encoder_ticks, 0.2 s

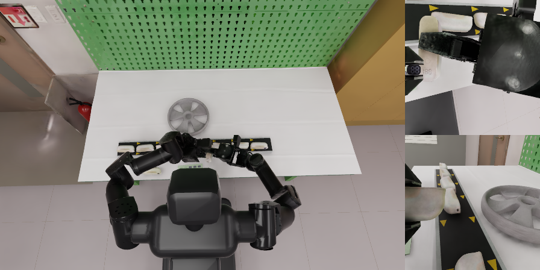R joints -14 -37 35 -82 -106 44 -3, 431 -79 141, 31 81 -50, -8 -50 -86, 39. L joints -45 28 -68 -106 3 53 -59, 391 -36 205, -7 -50 -86, -99 16 -1, 12. Camera -23 -20 1427, 40 -1 -92, 0 -100 1
1887,1630,2449,1110,838,2550,2008,39,1536,2367,1274,839,2086,2648,1373,12

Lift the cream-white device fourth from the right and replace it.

1888,1629,2448,1111,834,2552,2009,0,1538,2366,1274,843,2086,2649,1374,0
